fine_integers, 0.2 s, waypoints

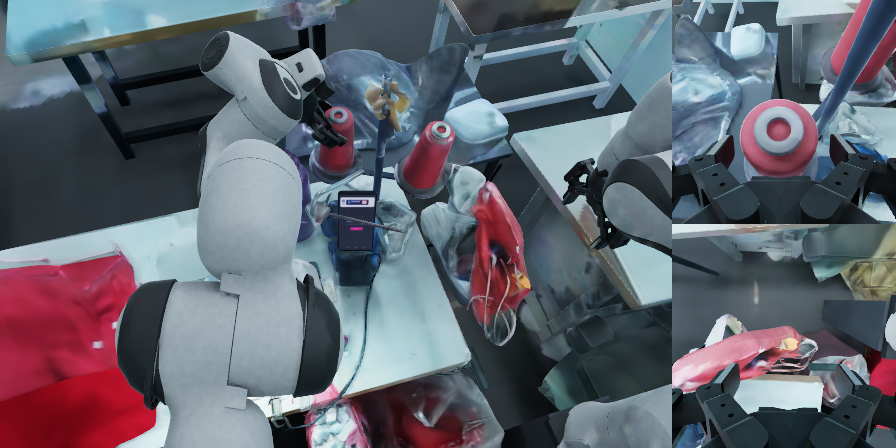R 334 -347 320, 0 -2 -100, -100 -4 0, 85. L 692 3 284, 9 -60 -80, -99 -9 -5, 85. Camera 53 176 1048, 47 -13 -87, -27 -96 0
33373,-34720,32033,22505,-21638,218,8498,69214,285,28375,19391,-18113,7057,8488

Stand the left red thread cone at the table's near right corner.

33372,-34720,32032,22504,-21638,217,8500,69503,-564,27438,19383,-18129,7136,8100
